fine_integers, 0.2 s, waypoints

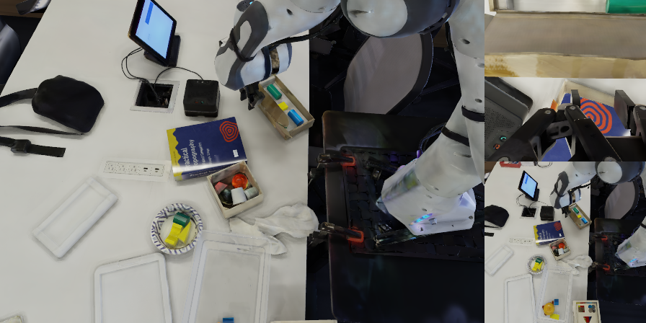R 432 -321 145, 0 -1 -100, -60 80 -1, 41. Camera 416 327 933, 2 -48 -88, -100 -7 2
43193,-32053,14506,9887,-29752,118,4058

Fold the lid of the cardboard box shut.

43524,-32221,14497,9852,-29780,112,4058
